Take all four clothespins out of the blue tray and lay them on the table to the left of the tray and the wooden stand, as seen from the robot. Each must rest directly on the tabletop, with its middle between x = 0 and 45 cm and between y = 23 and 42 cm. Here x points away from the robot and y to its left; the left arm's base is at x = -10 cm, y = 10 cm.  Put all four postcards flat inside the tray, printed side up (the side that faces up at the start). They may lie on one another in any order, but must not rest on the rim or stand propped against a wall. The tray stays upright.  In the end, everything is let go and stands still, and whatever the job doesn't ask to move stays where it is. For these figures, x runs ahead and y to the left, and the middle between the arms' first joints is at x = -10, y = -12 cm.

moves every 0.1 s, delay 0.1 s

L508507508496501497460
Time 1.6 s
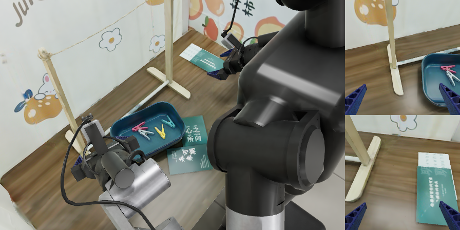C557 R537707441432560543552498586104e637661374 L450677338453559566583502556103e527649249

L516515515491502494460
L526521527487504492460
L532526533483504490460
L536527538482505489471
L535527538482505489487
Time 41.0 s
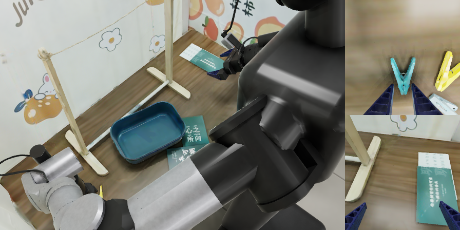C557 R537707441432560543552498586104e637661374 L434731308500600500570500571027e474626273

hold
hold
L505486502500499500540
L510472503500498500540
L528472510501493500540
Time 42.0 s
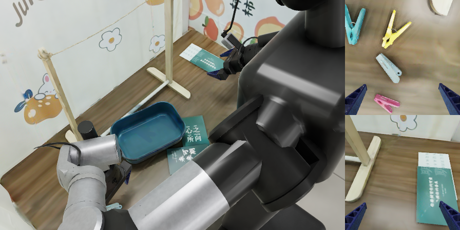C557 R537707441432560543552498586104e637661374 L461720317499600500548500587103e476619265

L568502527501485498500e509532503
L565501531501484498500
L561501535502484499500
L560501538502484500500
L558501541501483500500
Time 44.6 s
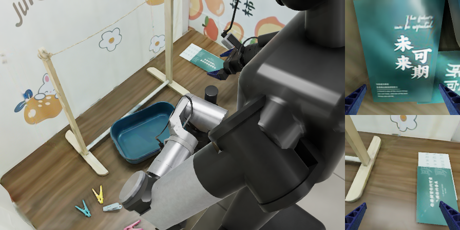C557 R537707441432560543552498586104e637661374 L522730356500600503485497599103e490657295

L499502500
L500503500
L500503500
L500502500
L500502500
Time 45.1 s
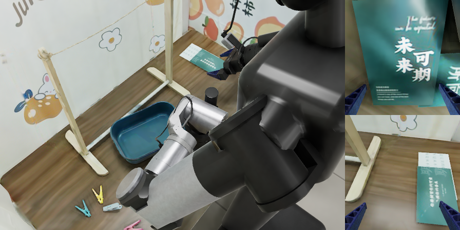C557 R537707441432560543552498586104e637661374 L522731356500600503485497599103e489656296

L501503500e496497505
L501503499e496497505
L500500500
hold
hold
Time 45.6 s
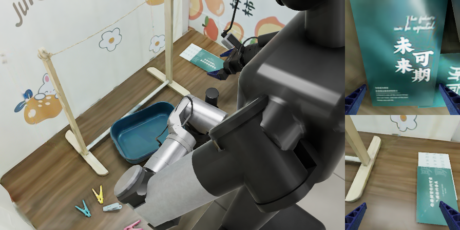C557 R537707441432560543552498586104e637661374 L522732356500600503486497599103e487655297

hold
L500501500500500500467
L500502500500500500467
L499502500500500500479
L499501500500500500479
L499501500500500500479
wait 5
L504495492
L508488485
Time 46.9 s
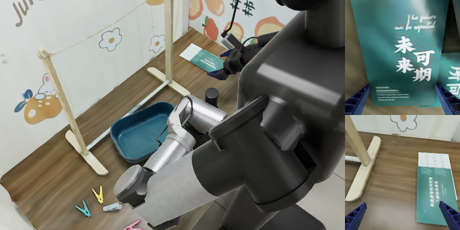C557 R537707441432560543552498586104e637661374 L522732355500600503485497599092e487655297

L512476482500499500490
L511467483500498500490
L506463492501496500490
L501462500501495499490
L490468510501494500490e481482517
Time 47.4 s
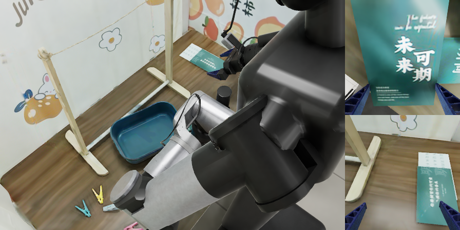C557 R537707441432560543552498586104e637661374 L526718348500600502480498598092e485653294

L482475517501493500490e477477519
L468485525500493501490
L461493531500492500490
L455499534500491501490
L454502534500490500490e486480514
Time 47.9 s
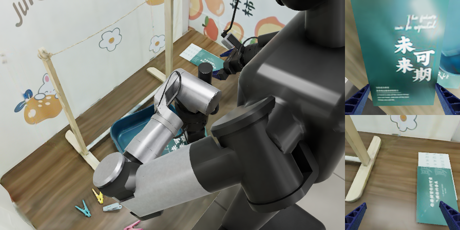C557 R537707441432560543552498586104e637661374 L513709358501600502468499595092e478645301

L455502534500490500490e487480516
L453502533500491501490
L462502529500493500490
L467501525500493500490
L476501519500495500490
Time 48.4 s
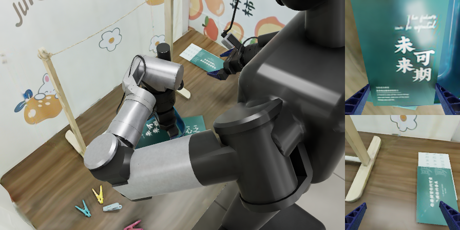C557 R537707441432560543552498586104e637661374 L492711374501600501454499589092e474638308

L482500514500496500490
L492500507
L497499504
hold
hold
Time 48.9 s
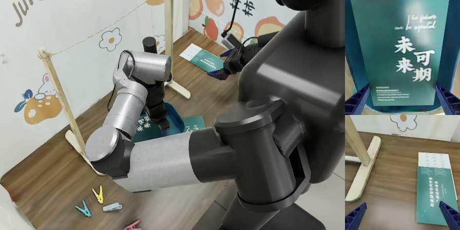C557 R537707441432560543552498586104e637661374 L486711378501600501450499587092e474638312

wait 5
L501514501
L502527502
L502538497
L501541497
L501534496
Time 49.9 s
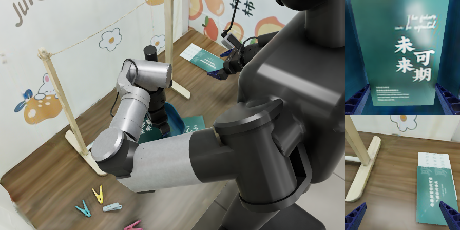C557 R537707441432560543552498586104e637661374 L486722380501600502451498587092e476641313

L500525497
L499513498499500500514
L500506497499500500507
L500502498
L500501498
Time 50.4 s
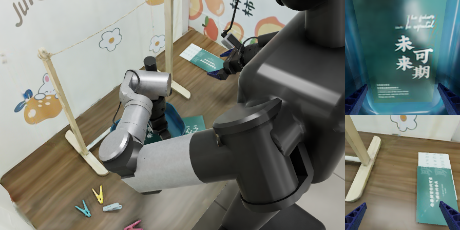C557 R537707441432560543552498586104e637661374 L486730379501600501450499587100e479644314

L500501498
L500501498
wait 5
L500485500500500500505
L500469500500500500505
L503453502501504500500
L507445500500508501500
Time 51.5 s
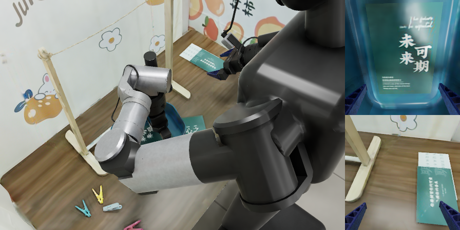C557 R537707441432560543552498586104e637661374 L487722378501600500451501587103e477642313

L518458495500520503500
L528473489500531504500
L536494482499537505500
L535506483500539505500
L535512482500540505500
